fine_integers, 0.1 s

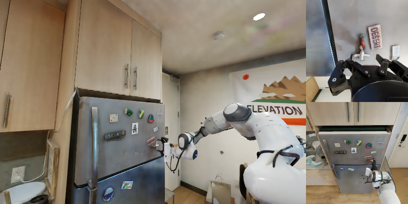R 794 -250 445, 100 5 1, -1 0 100, 87. Camera 19 541 709, 73 -68 10, -68 -73 1
79421,-24972,44497,11751,12425,12470,8730

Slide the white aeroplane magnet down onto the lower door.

80810,-25163,43757,11787,12593,12307,8760
